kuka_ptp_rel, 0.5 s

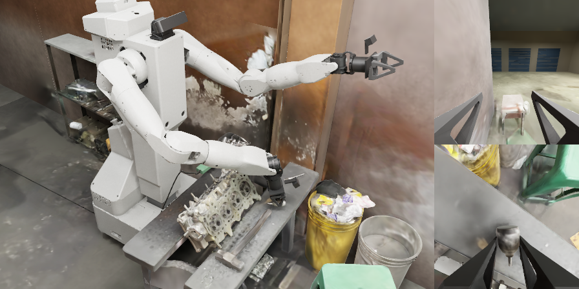R joints -69 -17 100 64 -102 -51 -24, 680 32 41, 21 11 -97, 58 -81 4, 38. L joints 71 4 -12 -49 13 16 -4, 995 178 716, 98 -5 21, -5 -100 0, 89. Camera 1230 -1278 1305, -46 68 -56, 83 56 0

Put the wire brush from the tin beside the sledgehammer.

R: PTP_REL {A1 1.15, A2 0.78, A3 -1.21, A4 -2.07, A5 2.26, A6 -0.47, A7 1.36}
R: GRIP(0.0)
